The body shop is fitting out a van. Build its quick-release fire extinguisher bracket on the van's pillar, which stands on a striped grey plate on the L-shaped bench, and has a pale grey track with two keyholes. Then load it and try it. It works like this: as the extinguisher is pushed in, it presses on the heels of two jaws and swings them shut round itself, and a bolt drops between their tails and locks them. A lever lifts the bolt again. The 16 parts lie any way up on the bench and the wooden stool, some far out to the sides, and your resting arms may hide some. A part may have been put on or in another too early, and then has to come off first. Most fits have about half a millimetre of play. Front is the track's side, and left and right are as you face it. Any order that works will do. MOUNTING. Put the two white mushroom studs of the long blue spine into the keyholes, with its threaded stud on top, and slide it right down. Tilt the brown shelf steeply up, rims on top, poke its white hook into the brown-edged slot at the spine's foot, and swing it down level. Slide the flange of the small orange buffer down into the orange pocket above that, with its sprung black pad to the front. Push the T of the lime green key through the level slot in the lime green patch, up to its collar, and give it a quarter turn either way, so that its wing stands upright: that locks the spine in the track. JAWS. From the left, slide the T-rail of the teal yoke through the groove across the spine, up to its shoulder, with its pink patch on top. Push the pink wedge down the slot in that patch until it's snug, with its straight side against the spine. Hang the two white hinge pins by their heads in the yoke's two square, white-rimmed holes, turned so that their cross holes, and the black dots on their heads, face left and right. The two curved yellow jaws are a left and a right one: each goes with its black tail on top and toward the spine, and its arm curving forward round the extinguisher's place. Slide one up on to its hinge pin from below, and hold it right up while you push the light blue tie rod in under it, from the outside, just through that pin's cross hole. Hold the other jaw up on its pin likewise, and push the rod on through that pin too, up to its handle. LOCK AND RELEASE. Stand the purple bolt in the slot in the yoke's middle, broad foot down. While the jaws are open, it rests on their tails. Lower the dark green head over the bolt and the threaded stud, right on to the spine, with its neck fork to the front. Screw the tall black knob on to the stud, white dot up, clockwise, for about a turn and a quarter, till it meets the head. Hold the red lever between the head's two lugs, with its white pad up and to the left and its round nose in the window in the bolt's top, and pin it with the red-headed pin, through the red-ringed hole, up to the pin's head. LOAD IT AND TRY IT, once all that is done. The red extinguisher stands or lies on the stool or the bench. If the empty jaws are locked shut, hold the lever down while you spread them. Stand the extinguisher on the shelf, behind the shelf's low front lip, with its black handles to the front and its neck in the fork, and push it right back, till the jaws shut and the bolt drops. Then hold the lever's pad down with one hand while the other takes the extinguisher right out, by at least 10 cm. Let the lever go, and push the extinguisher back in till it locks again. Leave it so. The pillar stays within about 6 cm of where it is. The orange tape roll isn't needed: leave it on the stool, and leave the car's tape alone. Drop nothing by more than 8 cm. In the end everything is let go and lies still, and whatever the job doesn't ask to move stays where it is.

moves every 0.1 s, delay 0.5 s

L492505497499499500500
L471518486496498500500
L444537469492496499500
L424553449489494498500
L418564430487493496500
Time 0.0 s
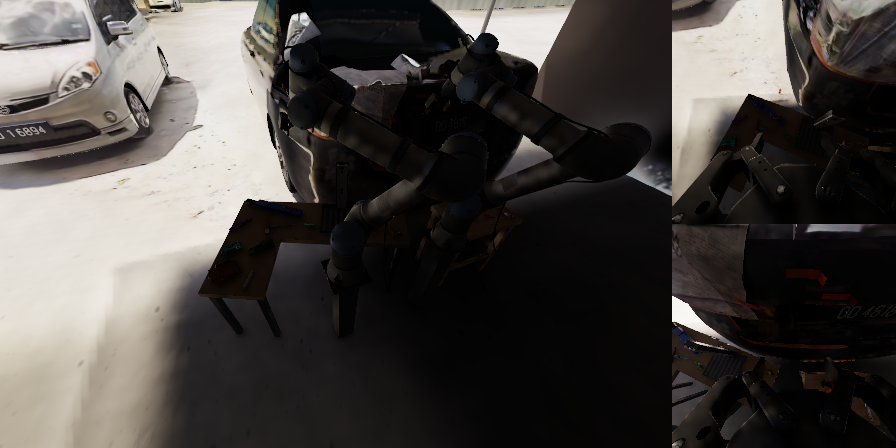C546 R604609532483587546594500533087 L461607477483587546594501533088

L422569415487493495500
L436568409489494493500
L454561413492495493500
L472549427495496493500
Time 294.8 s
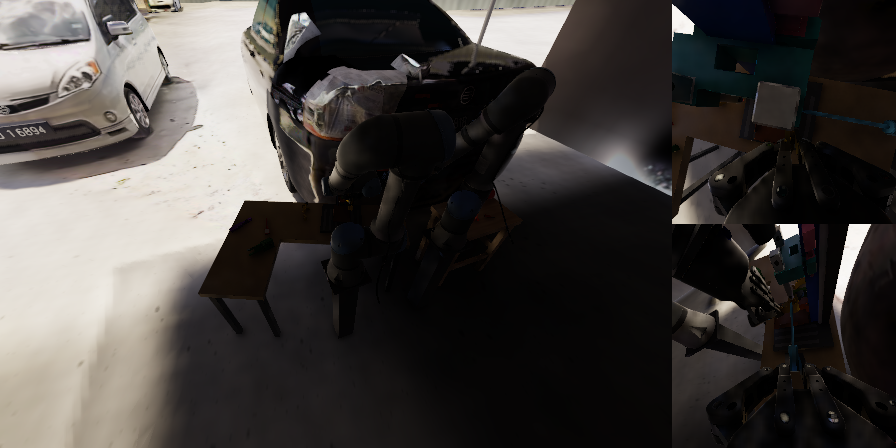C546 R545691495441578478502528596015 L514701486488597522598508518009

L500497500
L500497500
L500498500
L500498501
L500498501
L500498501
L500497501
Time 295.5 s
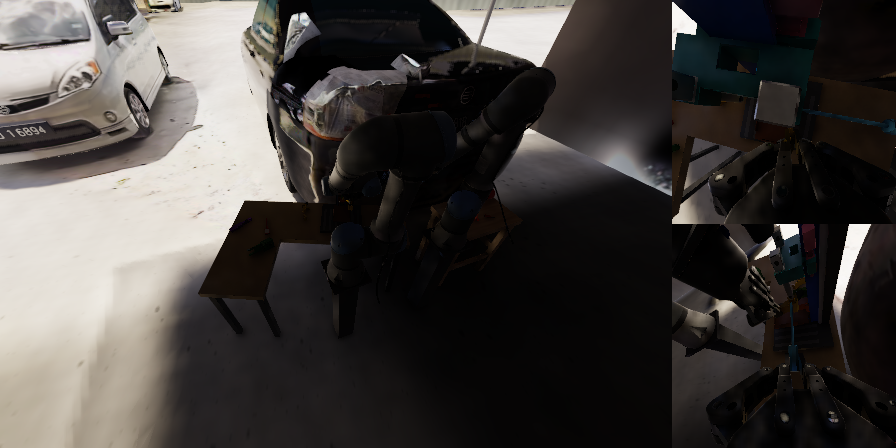C546 R545691495441578478502528596015 L514700485488597522598508518009

L500497501
L500496501
L500497500
L500496500
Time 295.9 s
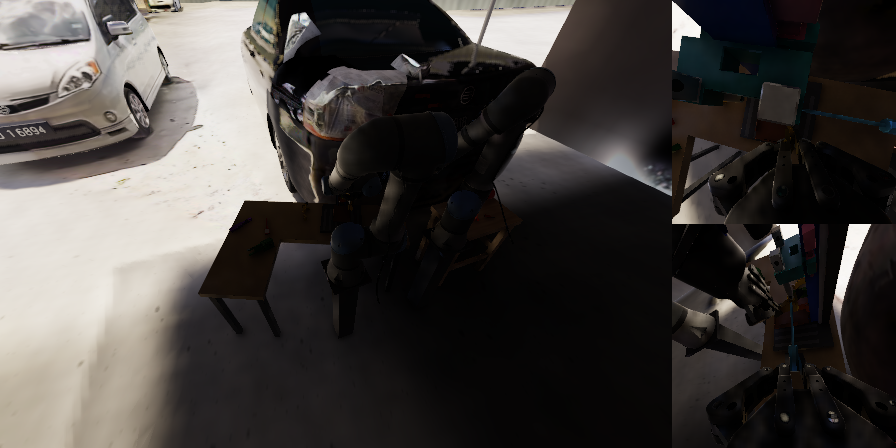C546 R545691495441578478502528596015 L514700485488597522598508518009

L500497500
L500497501
L500497501
L500496501
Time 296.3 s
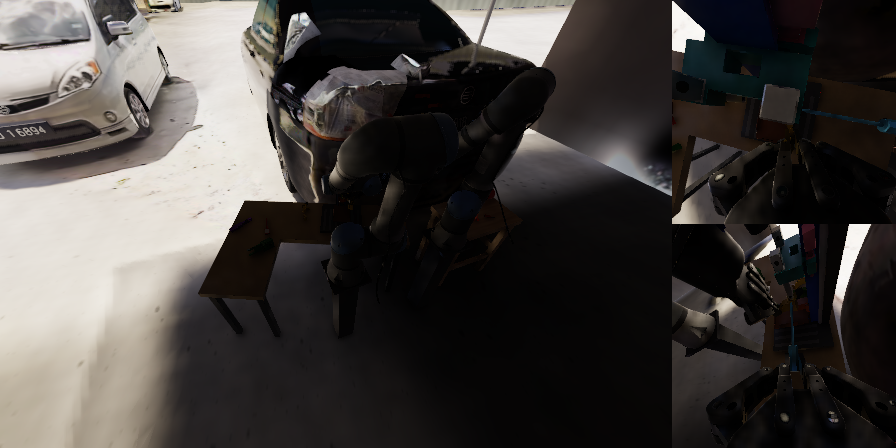C546 R545691495441578478502528596015 L514699485488597522598508518009

L500496501
L500497501
L500497501
L500497500
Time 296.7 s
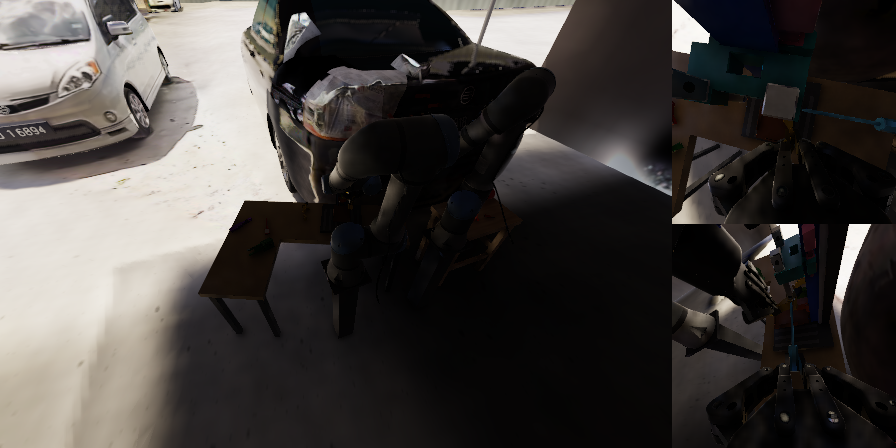C546 R545691495441578478502528596015 L514698485488597522598508518009

L500496501
L500497501
L500497501
L500497500
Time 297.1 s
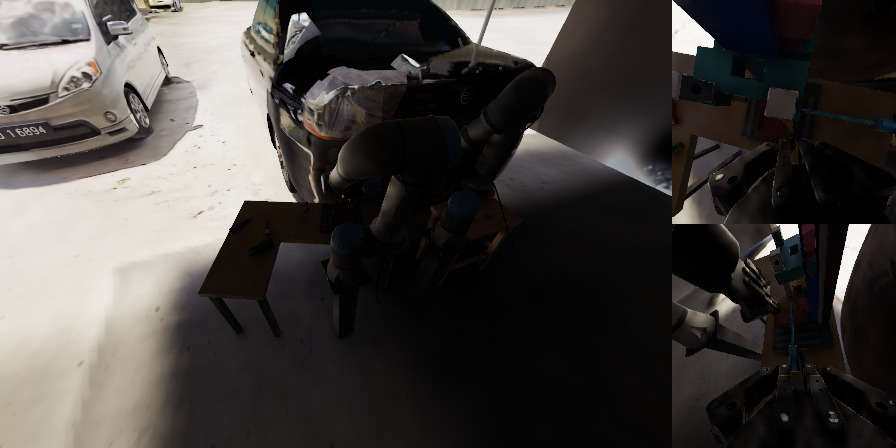C546 R545691495441578478502528596015 L514697485488597522598508518009

L500496500
L500496501
L500496501
L500496501
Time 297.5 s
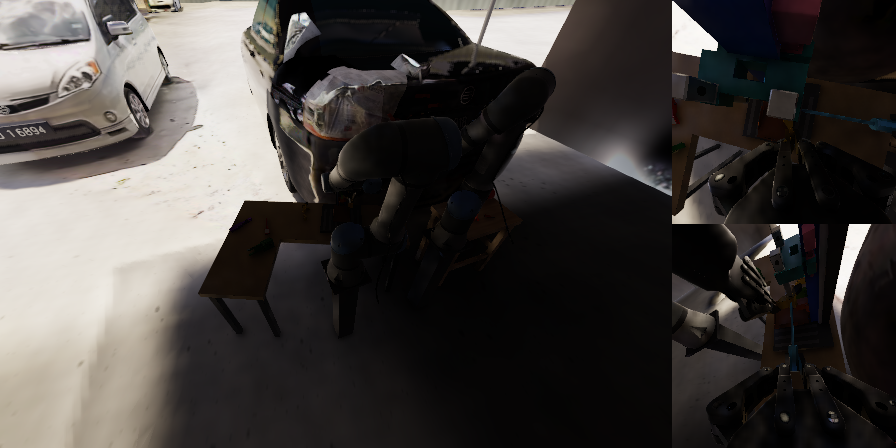C546 R545691495441578478502528596015 L514696485488597522598508518009

L500497501
L500497501
L500497501
L500496500
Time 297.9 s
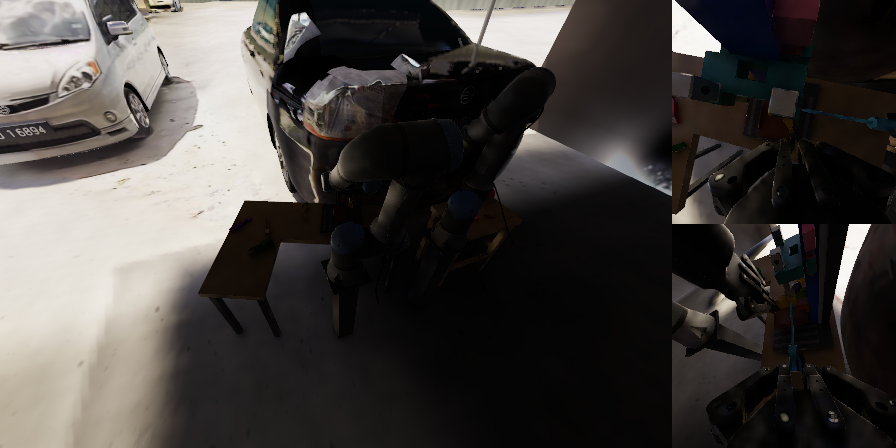C546 R545691495441578478502528596015 L514695485488597522598508518009

L500496501
L500496501
L500497501500500499492
L500497500
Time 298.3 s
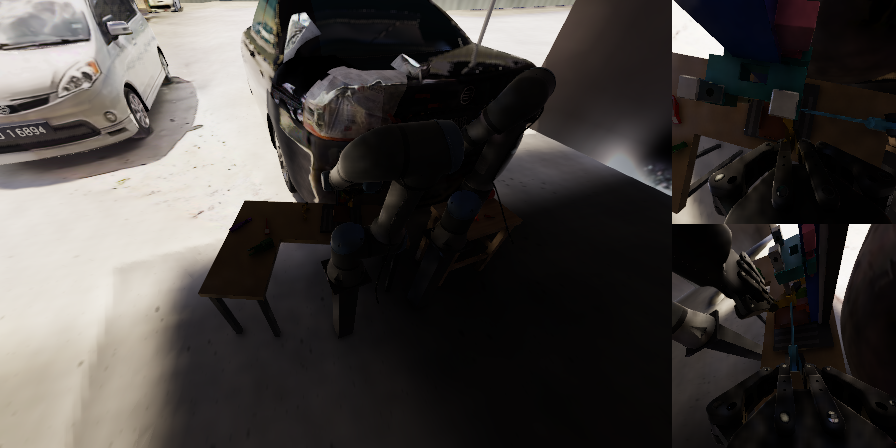C546 R545691495441578478502528596015 L514694485488597522598508518009

L500497501
L500496501
L500496501
L500496500
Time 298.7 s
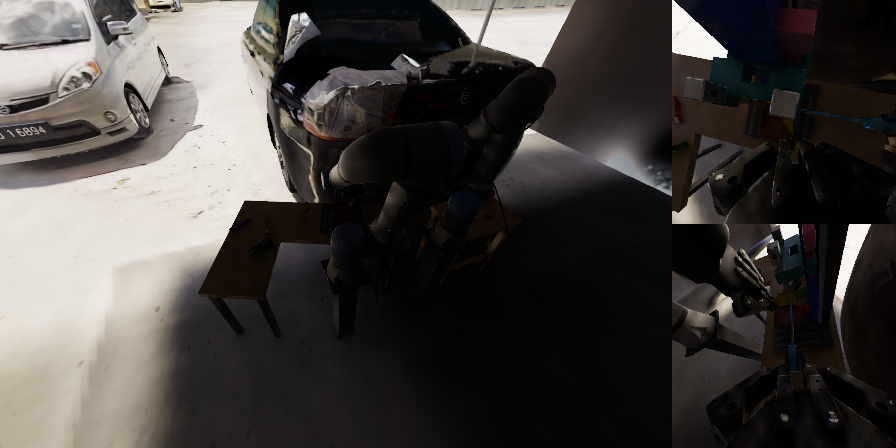C546 R545691495441578478502528596015 L514693485488597522598508518009

L500497501
L500497501
L500497501
L500496500
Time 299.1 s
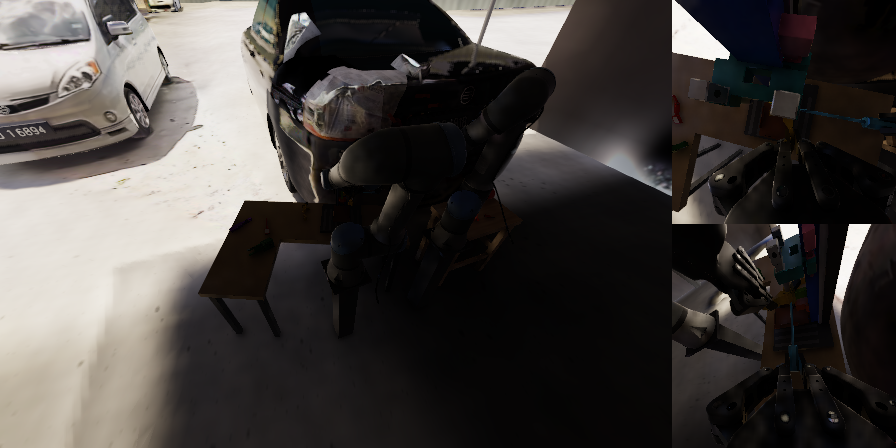C546 R545691495441578478502528596015 L514692485489597521598507518009

L500496501
L500496501
L500497501
L500497500
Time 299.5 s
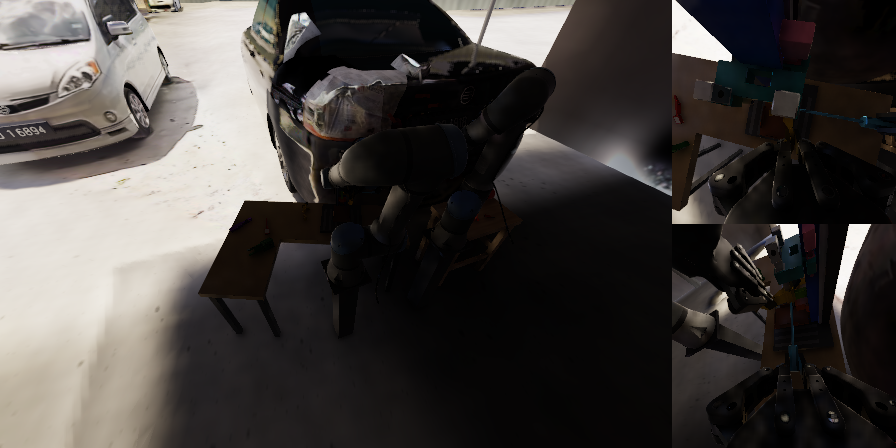C546 R545691495441578478502528596015 L514692485489597522598507518009

L500497501
L500496501
L500496501499500499492
L500496500
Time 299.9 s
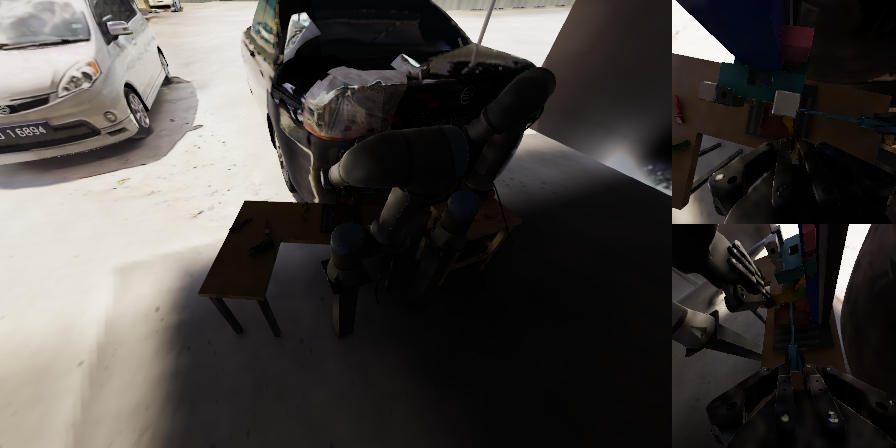C546 R545691495441578478502528596015 L514690485489597522598507518009

L499496501
L499496501
L500497501
L500497500
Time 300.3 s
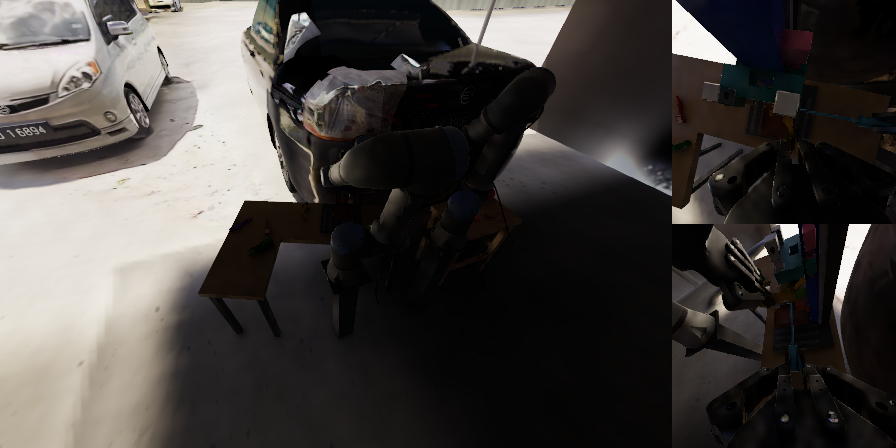C546 R545691495441578478502528596015 L514690485489597521598507518009

L500497500
L500496501
L500497501
L500496501
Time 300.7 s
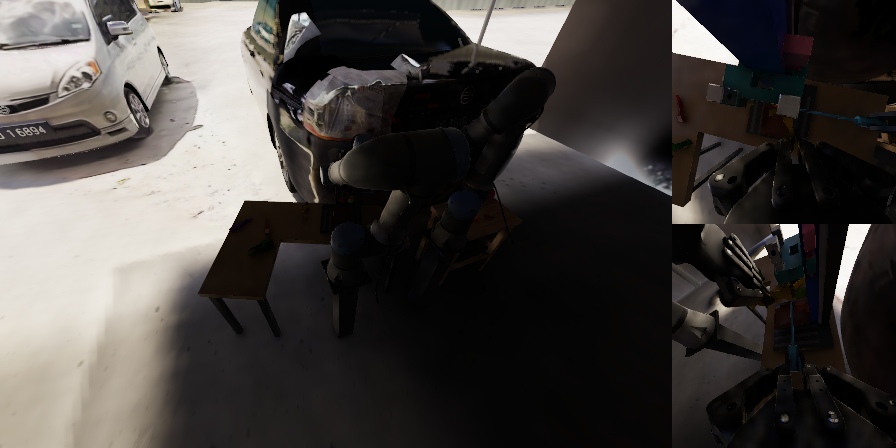C546 R545691495441578478502528596015 L514688485490597520598507518009

L500497500
L500498501
hold
hold
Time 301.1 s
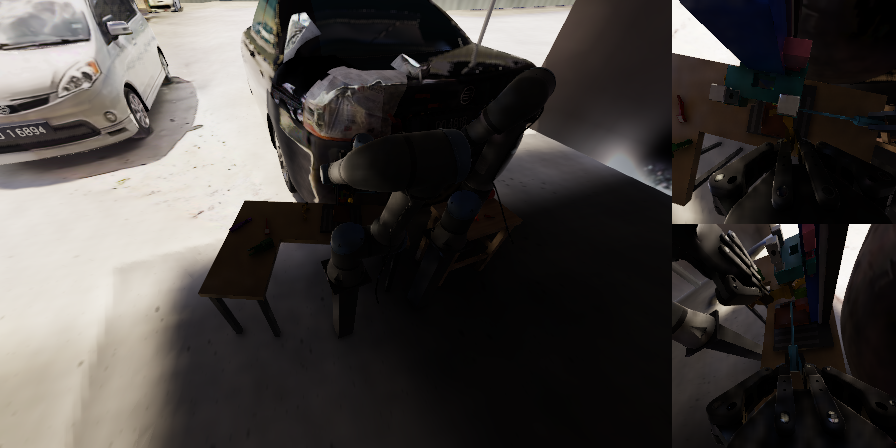C546 R545691495441578478502528596015 L514688485490597520598507518009

hold
hold
L500501500
L500502500
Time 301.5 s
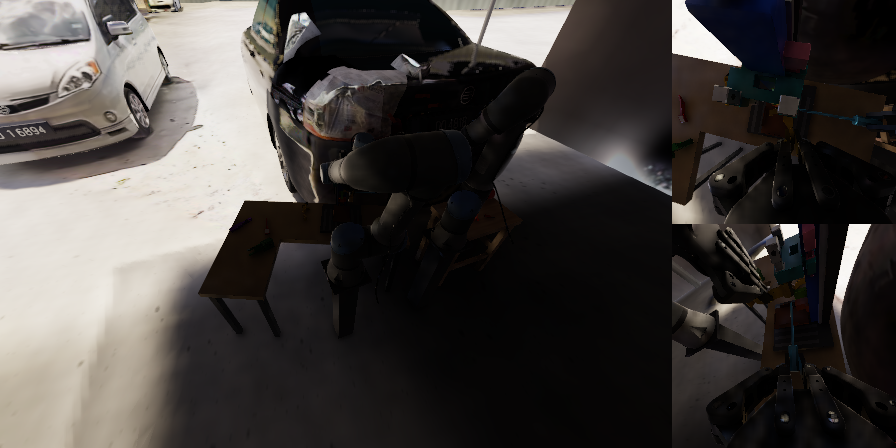C546 R545691495441578478502528596015 L514687485490597521598507518009

L500503500
L500503499
L500503499502500501492
L500504499503500501492
L500504499
L500503499
L500503499
L500504499
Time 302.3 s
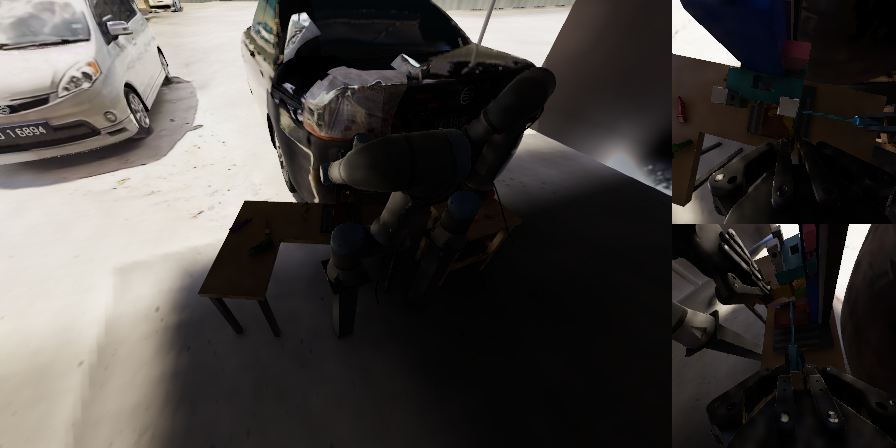C546 R545691495441578478502528596015 L514687485490597521598507518009

L500504499
L500504499
L500504499
L500504499
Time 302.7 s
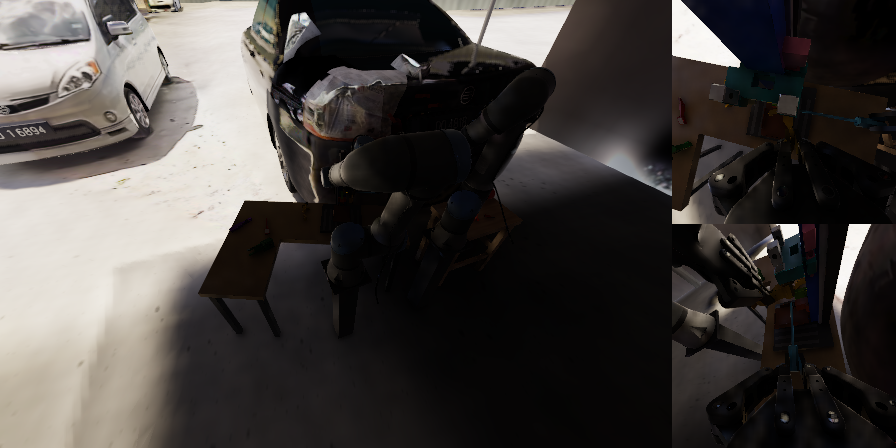C546 R545691495441578478502528596015 L514688485489596524598507518009

L500504499
L500503499
L500502499
hold
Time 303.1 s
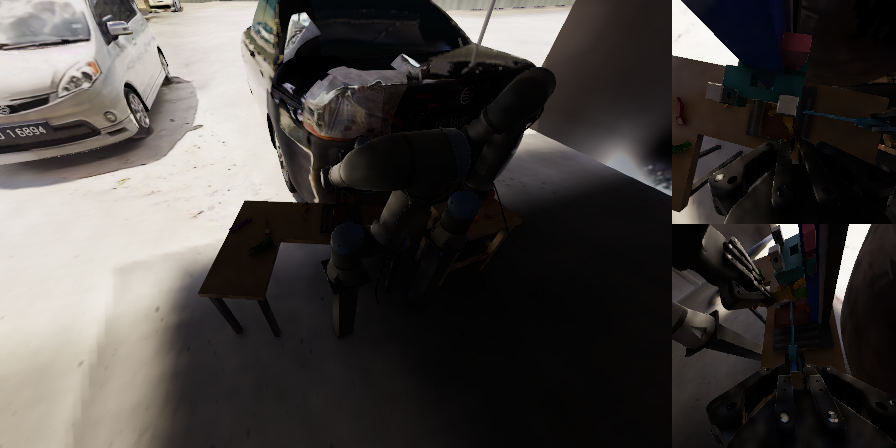C546 R545691495441578478502528596015 L514689485489596524598507518009

hold
hold
hold
L500502499
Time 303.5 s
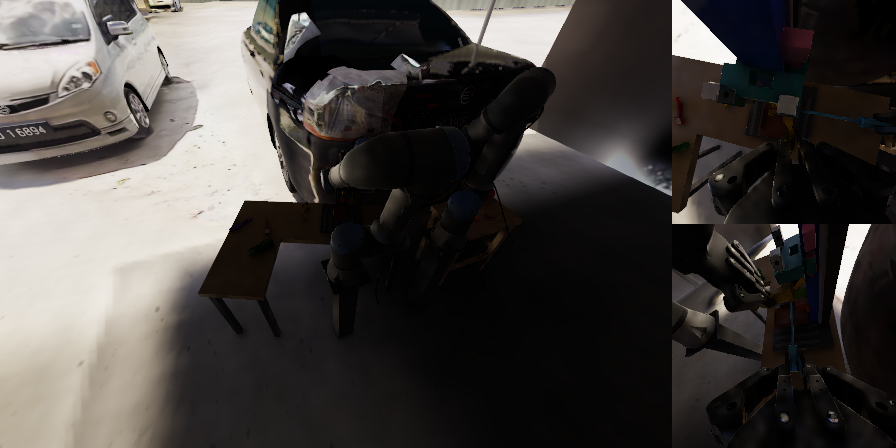C546 R545691495441578478502528596015 L514690485489596524598507518009

L501502499498501500492
L501502499
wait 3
L500500499
L500499499
L500498500
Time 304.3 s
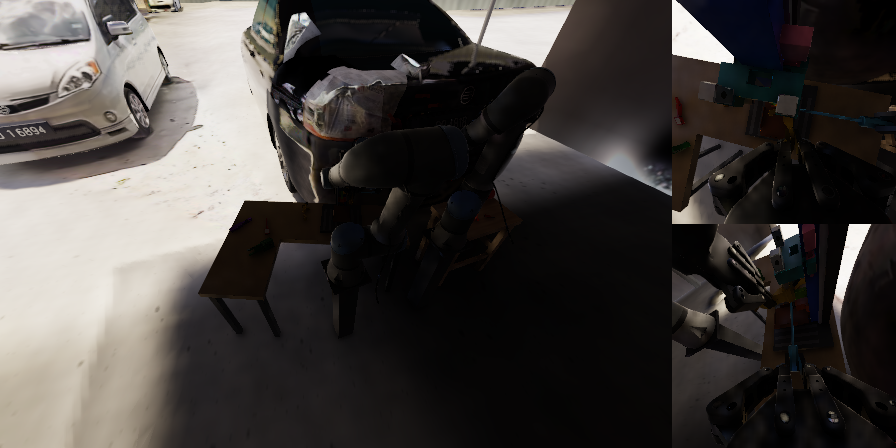C546 R545691495441578478502528596015 L514691485489597522598507517009

L500497500
L500497501497500499492
L500496501496500499492
L500497501494500498492
L500498500496501499492
L500497500
L501497500502501502492
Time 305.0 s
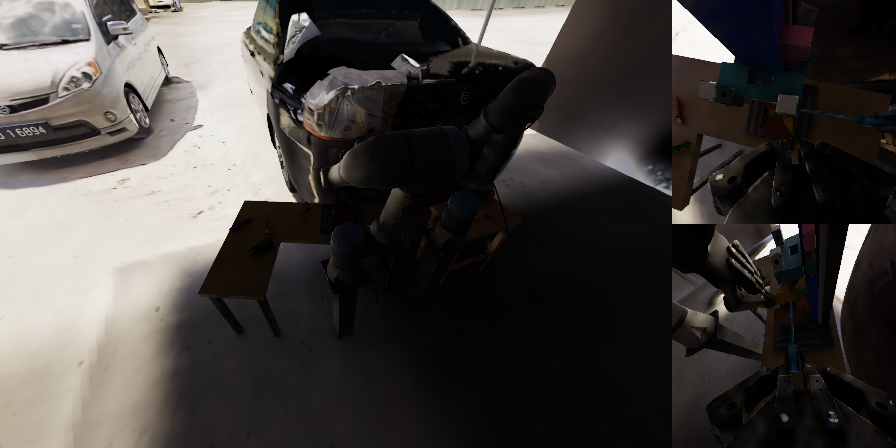C546 R545691495441578478502528596015 L514690485489597521598507517009

L501496500503500502492
L501497500
L500497500499500500492
L500500500500500500492
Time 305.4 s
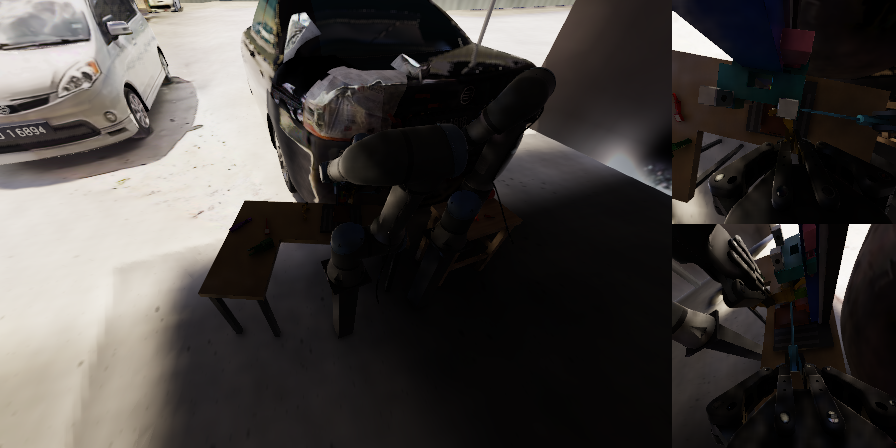C546 R545691495441578478502528596015 L514690485491598516598506516009

hold
hold
hold
hold
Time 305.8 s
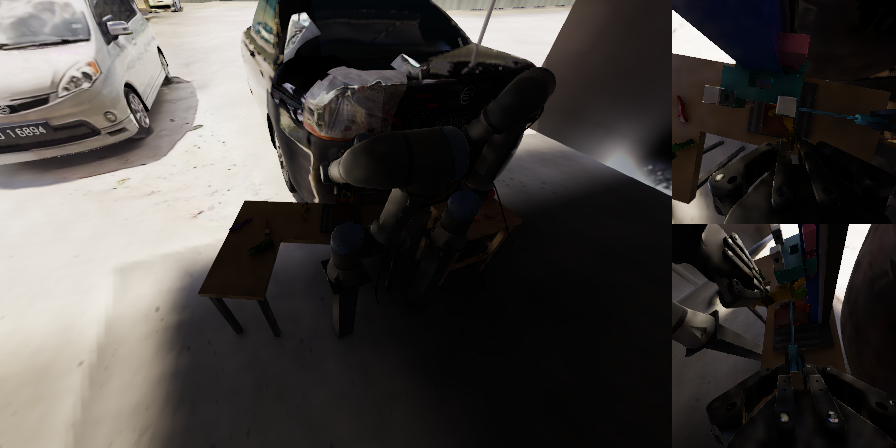C546 R545691495441578478502528596015 L514688485489598518598508516009

L500498500
L500497500
L500497500
L500500500
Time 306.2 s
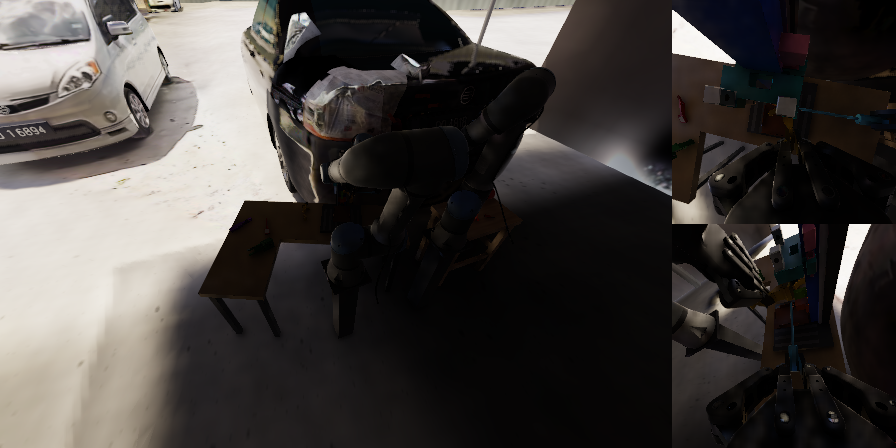C546 R545691495441578478502528596015 L514689485489598518598508516009

L500500500
hold
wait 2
L500501500
L500502500
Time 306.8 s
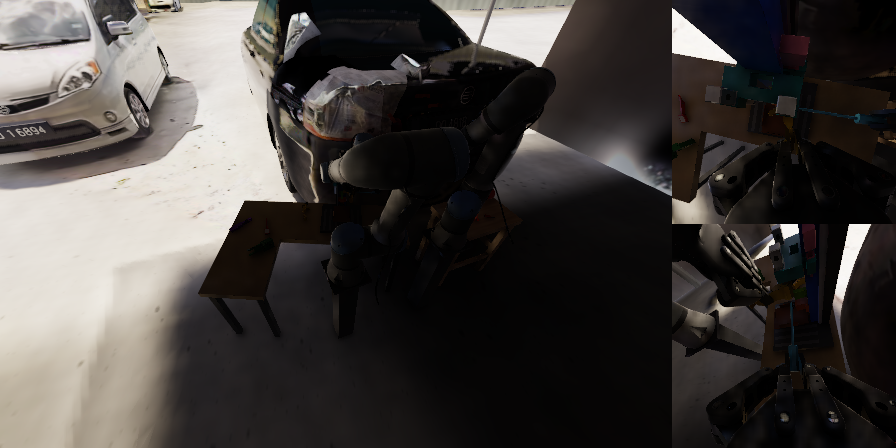C546 R545691495441578478502528596015 L514688485489598518598508516009

L500502500
hold
hold
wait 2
L500501500501500500492
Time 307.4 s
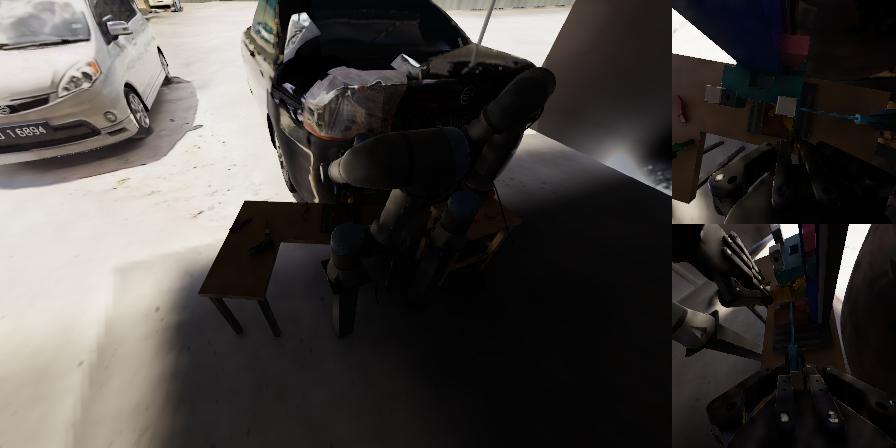C546 R545691495441578478502528596015 L514688485489598518598508516009

L500502501502500499492
hold
hold
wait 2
L500498501
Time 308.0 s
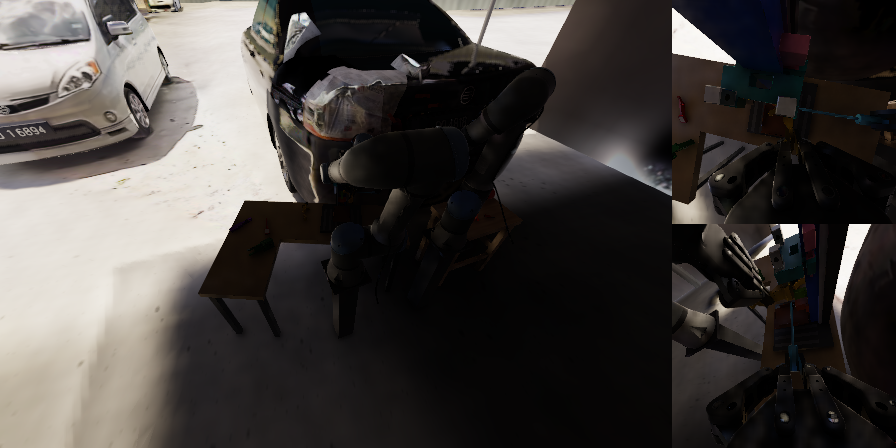C546 R545691495441578478502528596015 L514689485489598519598507516009

L500497501
L500496501
L500497500
L500497500
L500498500
